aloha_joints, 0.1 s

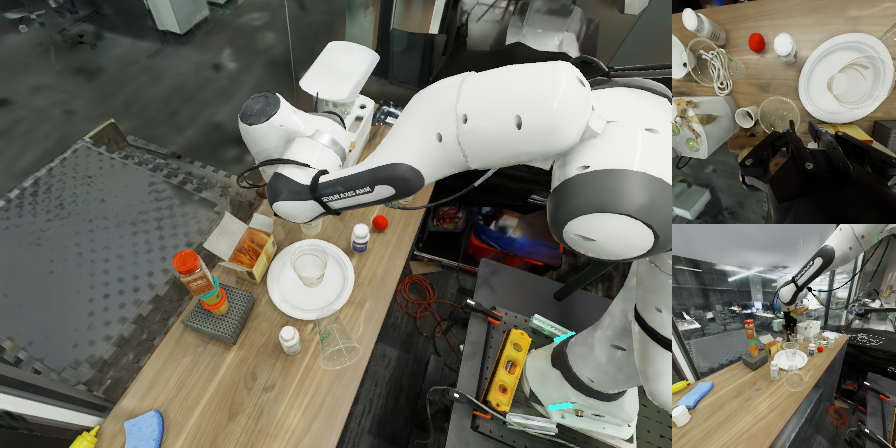R joints 3 30 -7 -94 -11 123 2, 678 -75 152, -1 -20 -98, 0 98 -20, 26. Camera 387 364 835, 23 -52 -82, -91 -41 0
[0.051, 0.525, -0.117, -1.641, -0.194, 2.142, 0.030, 0.31]

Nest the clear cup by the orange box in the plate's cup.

[0.040, 0.569, -0.119, -1.666, -0.199, 2.226, 0.035, 0.32]
